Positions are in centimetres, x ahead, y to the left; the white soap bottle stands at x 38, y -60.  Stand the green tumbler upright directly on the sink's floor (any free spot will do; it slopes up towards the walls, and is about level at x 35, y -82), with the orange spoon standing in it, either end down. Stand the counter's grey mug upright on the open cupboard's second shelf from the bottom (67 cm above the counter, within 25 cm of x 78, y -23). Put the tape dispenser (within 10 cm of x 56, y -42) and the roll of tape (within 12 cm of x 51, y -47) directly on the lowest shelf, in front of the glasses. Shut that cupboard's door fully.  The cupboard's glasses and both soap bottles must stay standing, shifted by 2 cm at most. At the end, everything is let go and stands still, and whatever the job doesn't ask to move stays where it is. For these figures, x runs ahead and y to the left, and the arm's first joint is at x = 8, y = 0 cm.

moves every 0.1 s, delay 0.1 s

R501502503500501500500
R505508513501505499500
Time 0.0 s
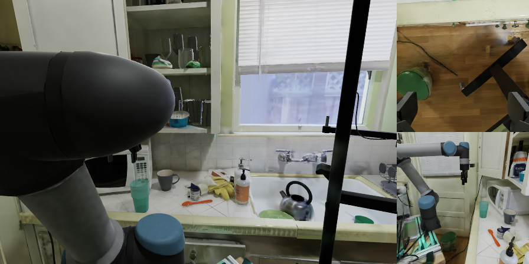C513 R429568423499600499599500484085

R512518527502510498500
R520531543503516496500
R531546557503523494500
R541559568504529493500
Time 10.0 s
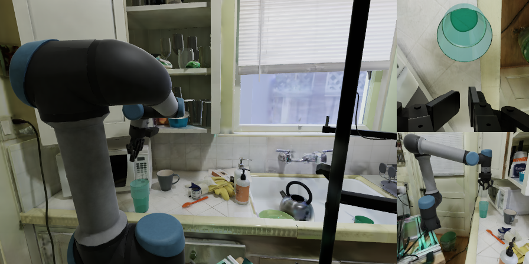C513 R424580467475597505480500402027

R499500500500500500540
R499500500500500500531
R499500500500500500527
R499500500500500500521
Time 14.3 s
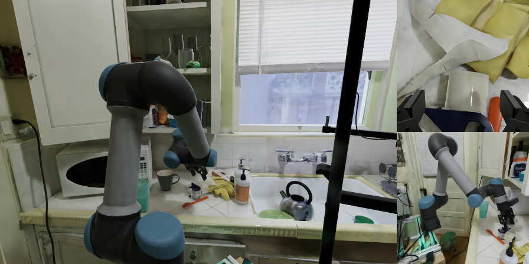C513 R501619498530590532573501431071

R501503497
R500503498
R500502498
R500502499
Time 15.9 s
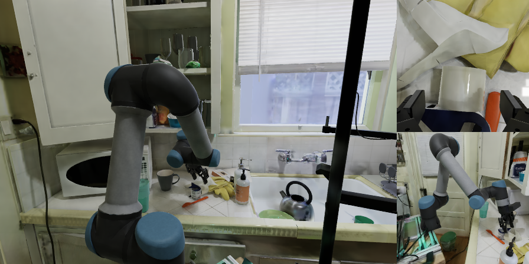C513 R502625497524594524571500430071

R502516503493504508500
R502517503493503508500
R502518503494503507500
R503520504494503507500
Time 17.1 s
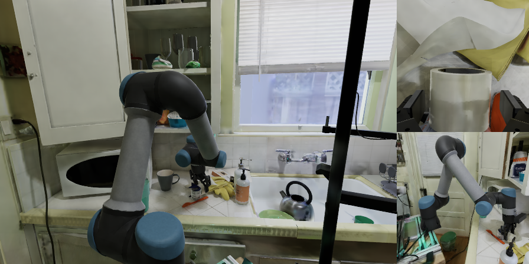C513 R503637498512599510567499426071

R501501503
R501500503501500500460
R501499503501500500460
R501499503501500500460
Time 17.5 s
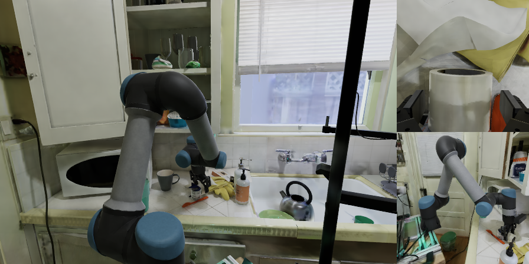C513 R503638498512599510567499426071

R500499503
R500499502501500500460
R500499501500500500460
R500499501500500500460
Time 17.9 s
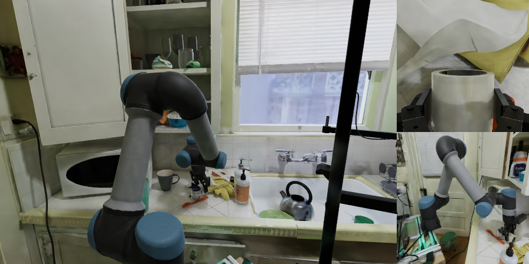C513 R503638499512599511567500426055

R500500500500500500460
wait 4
R500488500501500499490
R500476501502500498490
R500457501506500493490
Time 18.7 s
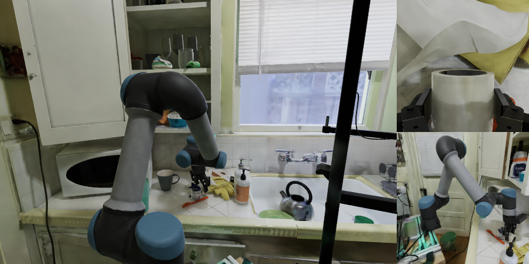C513 R503637499512599511567500426055

R500442500510500488490
R497437498516497487490
R495436495520493487490
R492438492524489488490
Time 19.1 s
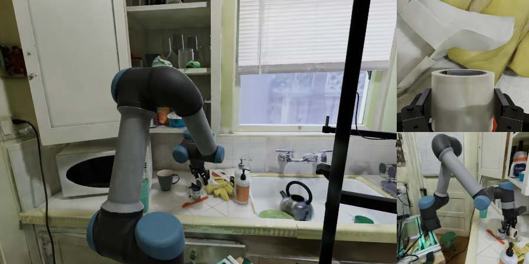C513 R503625499519596519568501427055

R491441490525486489490
R489442489526484489490
R489443489527483489490
R489443488527483489490
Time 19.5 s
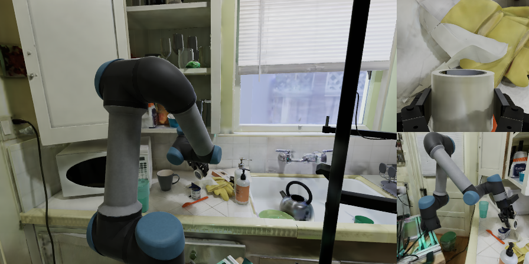C513 R501610497524587543577510437055

R489442488527483489490
R489442488527483489490
R489442489527483489490
R489442489527483490490
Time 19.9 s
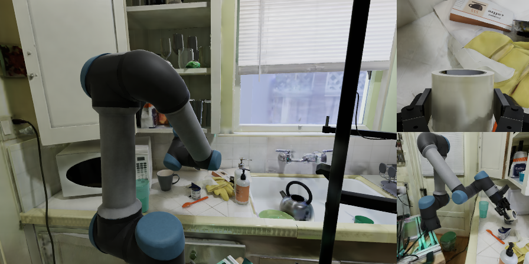C513 R499598495523575563585516450055

R490442490527483490490
R490442490527483490490
R490442490527483489490
R490442491528483489490
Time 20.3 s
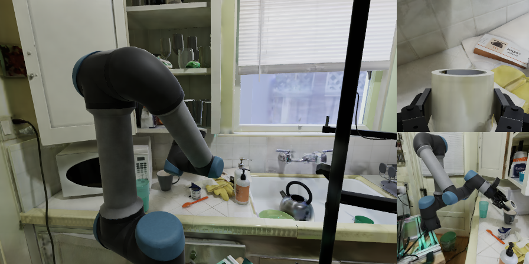C513 R497584493517557581592520466055

R490442492528483489490
R490441493527483489490
R490441494527483489490
R490442496527483489490
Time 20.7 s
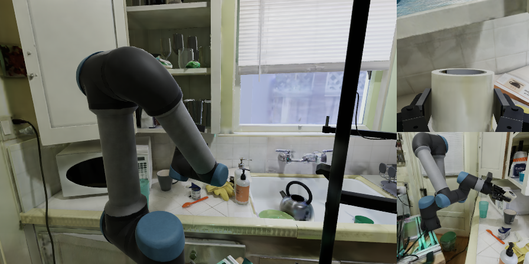C513 R495570491508535593597518484055

R491442498527483489490
R492443501527483490490
R493443504527482490490
R494445511527482490490
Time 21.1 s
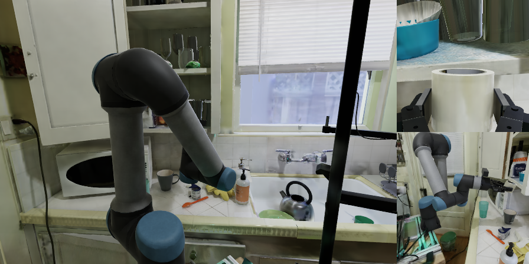C513 R493556491497512599599512502055

R495448516526482489490
R497462514520487492490
R498475510513491494490
R499487506508495497490
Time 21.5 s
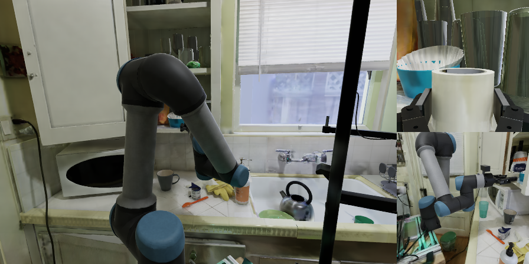C513 R492543494483491598598503517055

R500494503504498498490
R500497501
hold
hold
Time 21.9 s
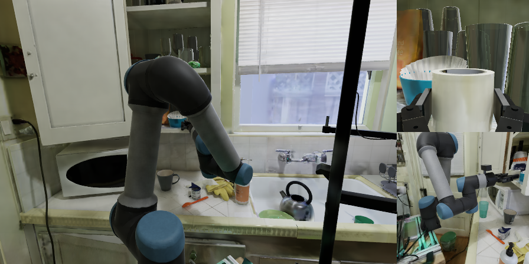C513 R492541495480487597598500520055

hold
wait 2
R500501506
R500502512
R501502518
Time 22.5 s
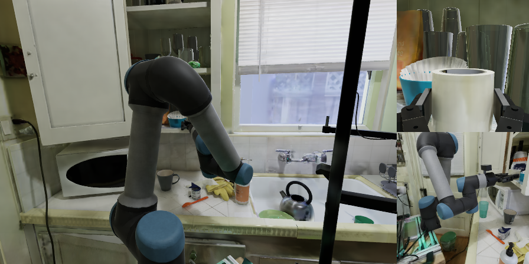C513 R492541496480487597598500520055

R501503522
R501503524
R501503523
R500504523
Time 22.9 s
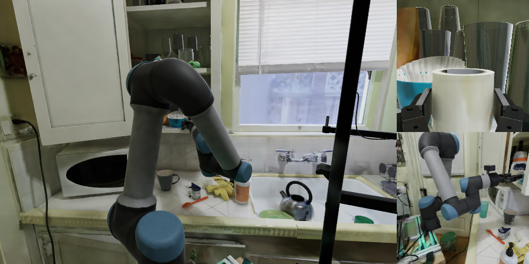C513 R492541501480487597598500520055

R500506523
R500507524
R500508524
R501508525
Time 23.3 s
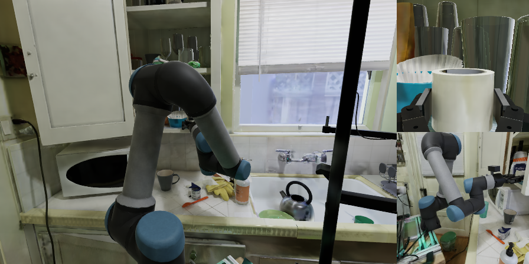C513 R492542506480487597598500520055

R501508523
R500508519
R500508514
R499507510
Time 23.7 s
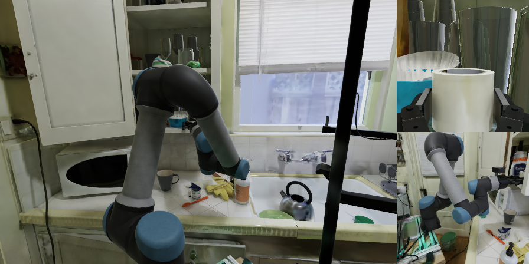C513 R492544511480487597598500520055

R499507508
R499505505
R500504504
R500503503500500500514
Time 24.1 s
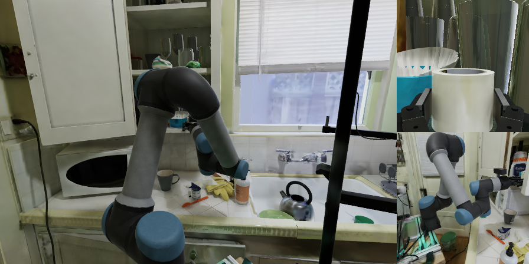C513 R492546513480487597598500520055

R500502502500500500511
R499501501500500500511
R499501501500500500511
R499500500500500500511
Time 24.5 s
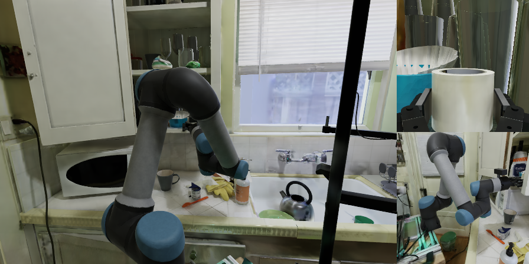C513 R492546513480487597598500520061

hold
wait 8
R503488482
R506476465
R505469453493502499505
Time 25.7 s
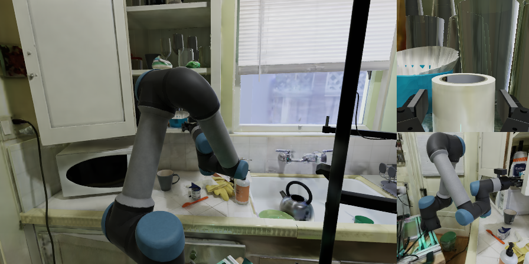C513 R492545512480487597598500520066

R503465446486505498505
R498465444480507497505
R492467444476508496505
R487469444474509496500
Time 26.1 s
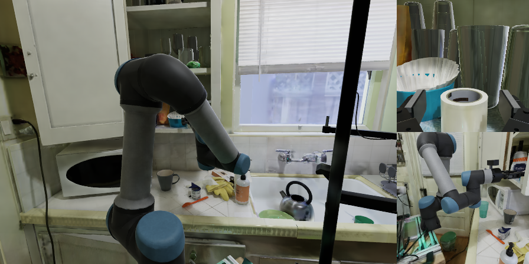C513 R493537501483496598599500517070

R483471444473509496500
R486480457479507497500
R489488469486505498500
R493494481491503499500
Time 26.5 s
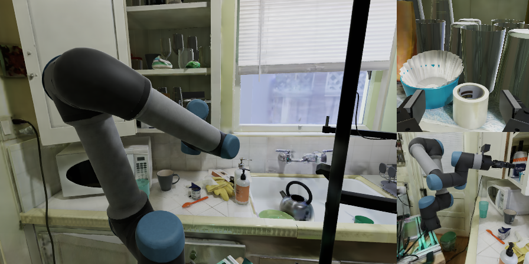C513 R490528488491518598599498510070

R497498490496502499500
R499500495
R501501498
R501501499
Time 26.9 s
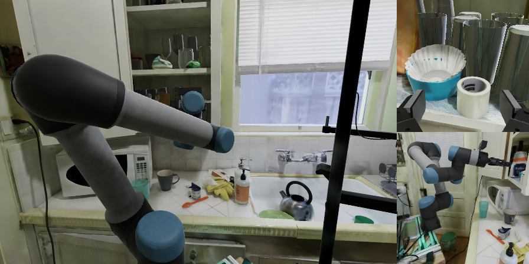C513 R489528485492521597600498509070

hold
R505511502497500500500
R515538508492501500500
R527579515484501499500
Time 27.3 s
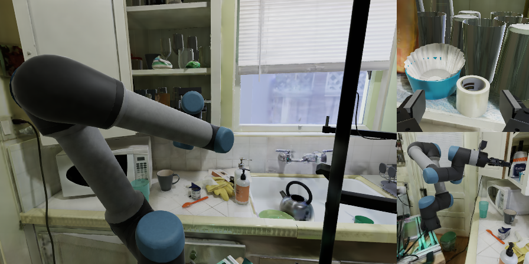C513 R490529485493522597600497508070

R536626519475500498500
R530612516478500498500
R528643510472497498500
R517609505479497498500
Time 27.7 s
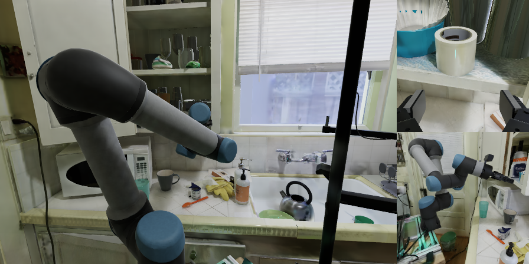C513 R497551489494537593600497508070

R512638497473494498500
R506606495479494499500
R499630485473491499500
R491640475470488499500
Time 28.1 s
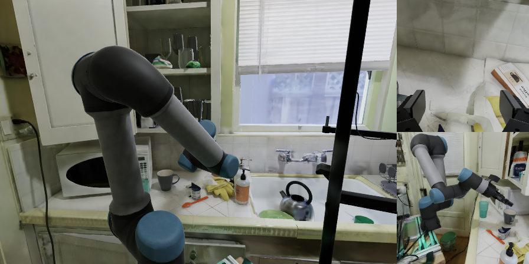C513 R501581490493555583599496512070

R490614478476490499500
R485609473477489500500
R485585476482490500500
R488559482487493501500
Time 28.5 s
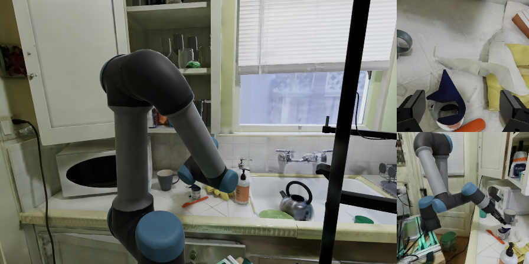C513 R500612483487573567598498521070

R491538488492495501500
R494521494495497501500
R496511497
R498505499
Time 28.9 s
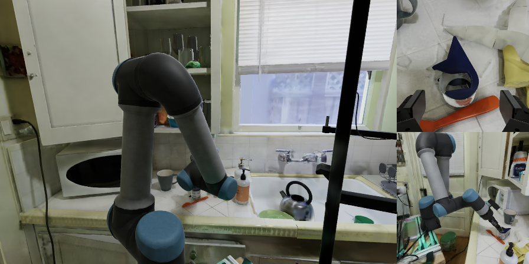C513 R498621480484578561597500525070

R498503500
R499501501
hold
hold
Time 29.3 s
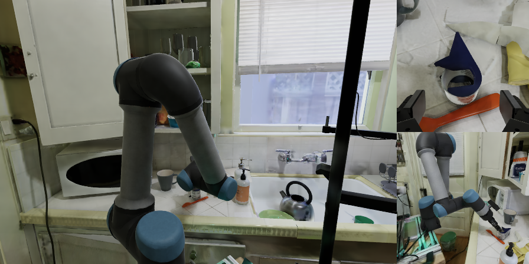C513 R497622480483578560597501526070

hold
R501498501
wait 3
R499504504
R498509508
R497513511501501500500
R497517513
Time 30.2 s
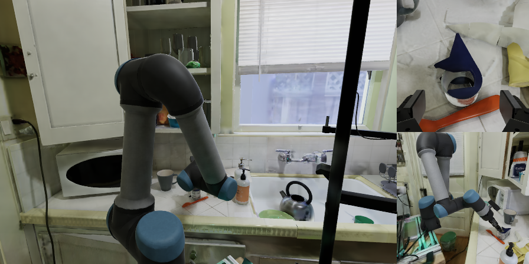C513 R497623481483578560597501526070

R497516512500502500500
R497517513
R497518513
R496519514
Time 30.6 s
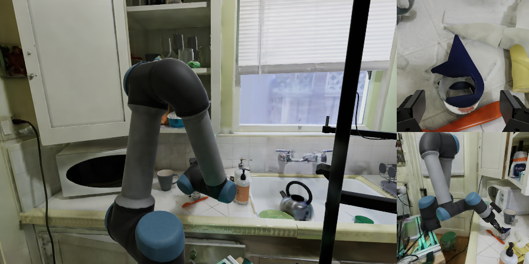C513 R496626484484578561597501525070

R496520514
R497518513500501499500
R497516511
R498514510
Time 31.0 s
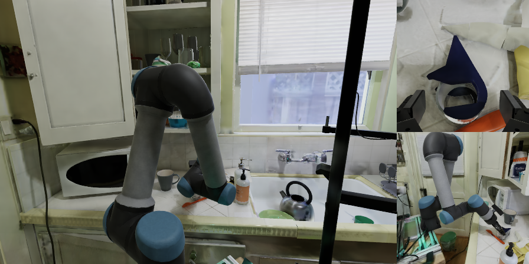C513 R496630487485578561597500524070

R498512508
R498510506
R499508504
R499506503
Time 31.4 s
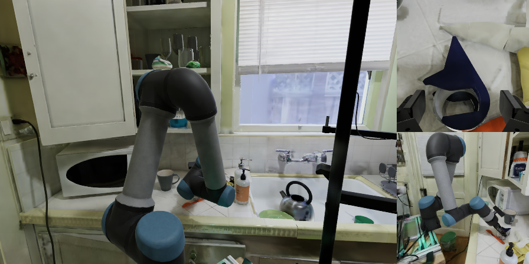C513 R495633490485578561597500524070

R499504502500500500460
R500503501500500500460
R500502500500500500460
hold
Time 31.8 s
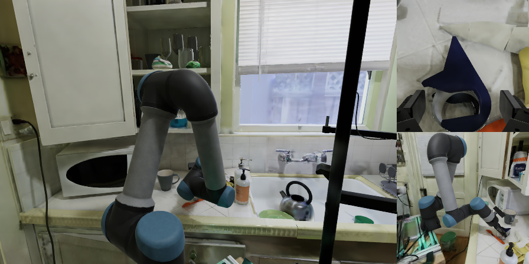C513 R495634490485578561597500524065

R500501500500500500460
R500501500500500500460
R500501500500500501460
R500501500500500501460
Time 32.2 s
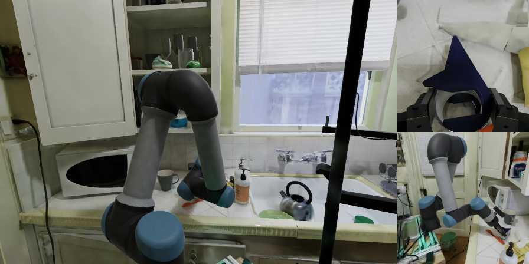C513 R495634490485578561597499524048

R499501499
hold
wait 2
R501479498499505500490
R502456497499509500490
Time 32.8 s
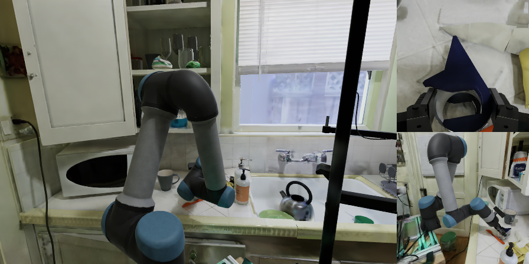C513 R495634490485577562597500524048

R502435494499516500490
R502420493500521500490
R502413490500524500490
R501409488500527500490
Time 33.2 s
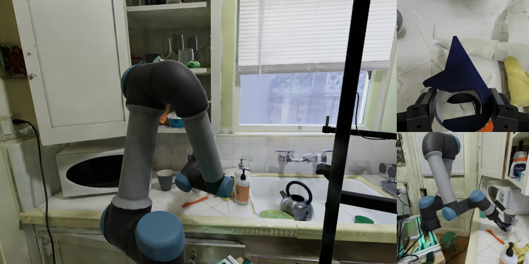C513 R496619489493578562600501510048

R501429490500521499490
R501428490501522499490
R501426489501522499490
R501418489501525499490
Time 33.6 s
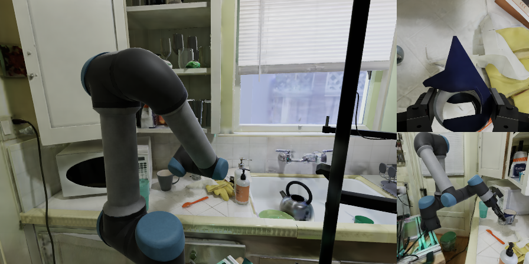C513 R496601487505578562600501490048

R502411488501527499490
R501429491501521499490
R501427492501521499490
R501424492501522499490
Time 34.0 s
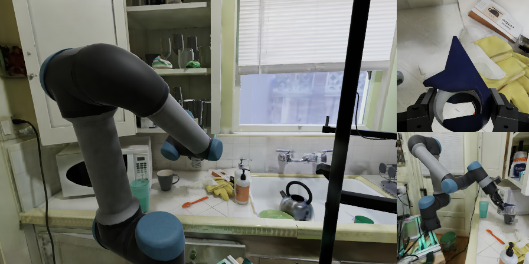C513 R497585485517578560596500473048

R502417494501524499490
R502410495501527499490
R502428496501521499490
R502426499501522499490
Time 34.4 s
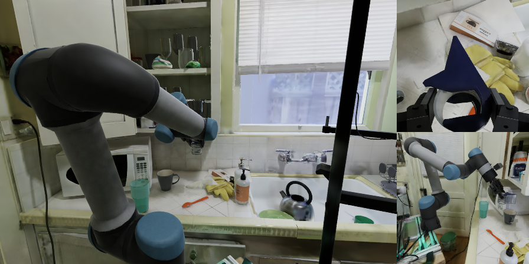C513 R498567483528578556589500454048

R503424502501522499490
R505418509500525499490
R506413515500527500490
R505431514500521500490
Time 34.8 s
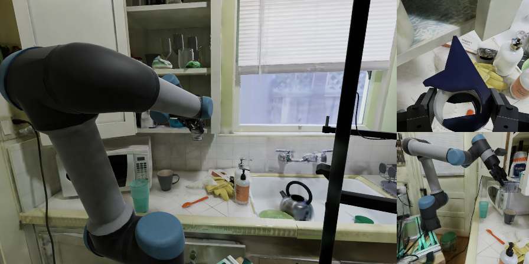C513 R499550484538578549579500438048

R507436525501521499490
R509440536501521499490
R508455532501516499490
R506468525501511499490
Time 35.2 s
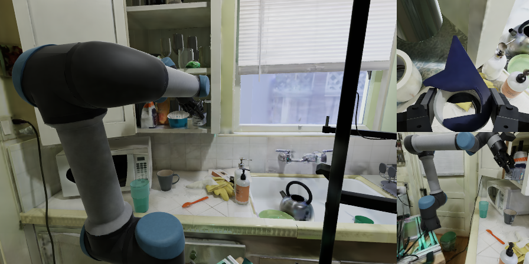C513 R501533491548578540564500423048

R503480515500506499490
R501489507
R500493503
R499495501
